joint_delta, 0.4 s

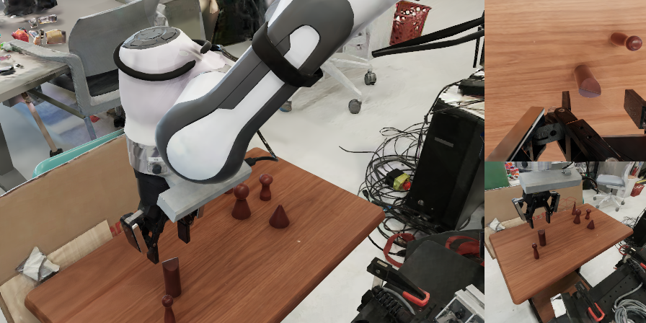R joints -15 29 30 -118 -24 142 31, 574 156 110, 1 1 -100, -1 100 1, 58. Camera 74 507 703, 57 -58 -58, -72 -70 0

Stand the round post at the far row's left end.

R501510500517501481496499
